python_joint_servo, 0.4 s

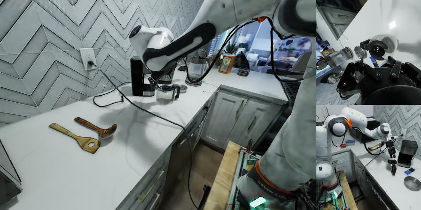R joints -6 12 9 -103 -42 105 41, 600 -122 134, -6 -61 -79, 37 72 -59, 88. Camera 195 458 411, 52 -67 -53, -77 -64 6
arm.servo_j([-0.103, 0.211, 0.160, -1.805, -0.729, 1.840, 0.711])
arm.gripper.move(0.088)

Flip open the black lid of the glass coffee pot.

arm.servo_j([-0.134, 0.212, 0.137, -1.879, -0.752, 1.954, 0.726])
